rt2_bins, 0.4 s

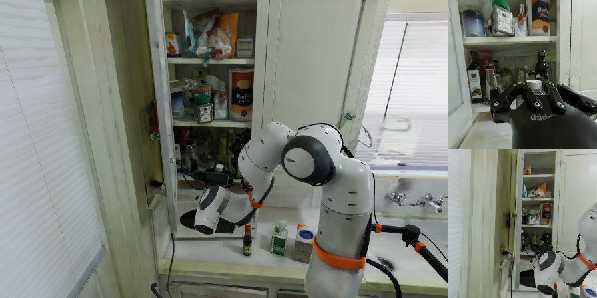R 614 -21 491, 72 -65 26, -66 -75 -5, 39. Camera -240 526 978, 77 -52 -37, -55 -83 0

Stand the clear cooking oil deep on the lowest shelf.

0 166 113 184 127 131 130 254
